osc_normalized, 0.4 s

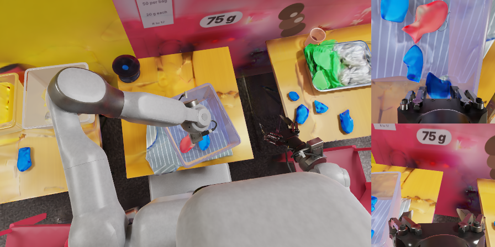R 295 -331 262, 78 19 -59, 25 -97 1, 88. L 399 32 154, 32 21 -92, -28 95 12, 43. Camera 127 26 1129, 23 -3 -97, -15 -99 0

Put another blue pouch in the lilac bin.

[0.000, 0.000, 0.000, 0.000, 0.000, 0.000, -1.00, 0.015, 0.016, -0.281, 0.017, -0.003, -0.015, 0.46]
